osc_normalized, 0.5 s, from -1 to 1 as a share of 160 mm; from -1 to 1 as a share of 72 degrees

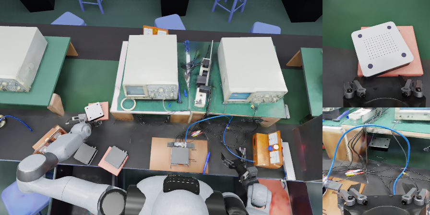R 301 -326 158, 80 22 -56, 27 -96 0, 90. L 491 540 15, 54 9 -84, 17 -99 0, 76. Camera 29 45 1307, 42 3 -91, 6 -100 0

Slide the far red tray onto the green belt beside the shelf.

[0.000, 0.000, 0.000, 0.000, 0.000, 0.000, -1.00, 0.435, 0.095, -0.010, 0.011, -0.080, -0.069, -0.69]
